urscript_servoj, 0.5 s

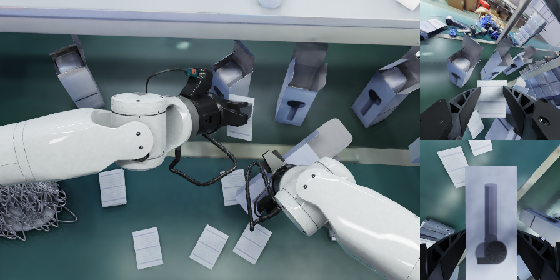R joints -17 -14 -12 -121 -28 14 53, 380 -260 147, 37 4 -93, 69 66 30, 67. L joints 20 -69 -3 -96 -121 11 43, 487 -155 255, 50 -58 -64, -36 -82 45, 51. Camera 129 -117 969, 37 2 -93, 4 -100 0
servoj([-0.2984, -0.2434, -0.2168, -2.1146, -0.4922, 0.2418, 0.9293]) # right
rq_move(64) # right
servoj([0.3434, -1.2079, -0.0598, -1.6682, -2.1164, 0.1974, 0.7485]) # left
rq_move(109) # left

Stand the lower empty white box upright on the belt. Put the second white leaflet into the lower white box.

servoj([-0.3164, -0.2257, -0.3009, -2.2019, -0.8076, 0.0634, 0.9072]) # right
rq_move(75) # right
servoj([0.3546, -1.2811, -0.0681, -1.6109, -2.0736, 0.1865, 0.7303]) # left
rq_move(124) # left
